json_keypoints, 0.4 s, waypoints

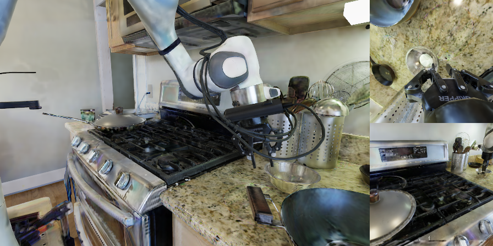R 604 -182 65, 12 -24 -96, -46 84 -27, 41. Camera 93 -455 297, 62 75 -21, 77 -64 0
{"arm": {"points": [589.6, -152.7, 180.8, 618.2, -207.9, 73.6, 589.6, -156.1, 56.9]}}

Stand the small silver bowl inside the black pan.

{"arm": {"points": [604.4, -162.0, 150.2, 635.2, -218.7, 44.5, 607.1, -167.3, 26.5]}}
